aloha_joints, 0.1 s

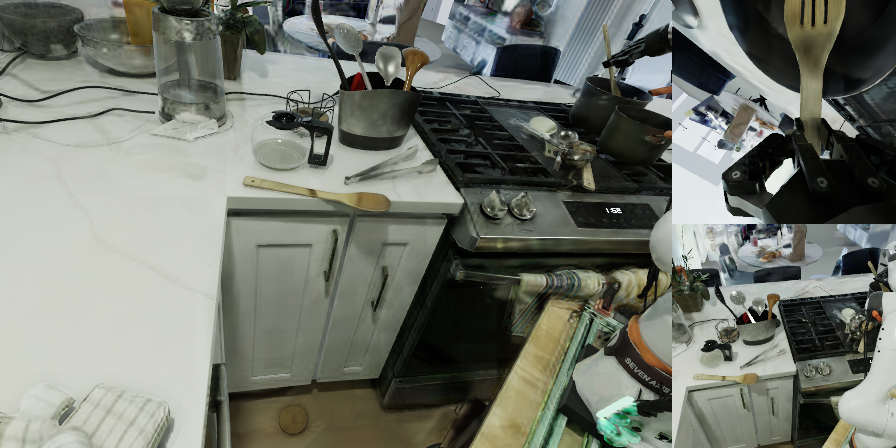R joints -67 37 -8 -69 57 134 -108, 356 -799 229, 67 -39 -63, 10 89 -44, 24. Camera 215 635 445, 44 -64 -63, -74 -66 15
[-1.168, 0.643, -0.148, -1.201, 0.992, 2.332, -1.878, 0.27]

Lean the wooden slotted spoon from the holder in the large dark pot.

[-1.212, 0.723, -0.121, -1.125, 1.031, 2.319, -1.919, 0.00]
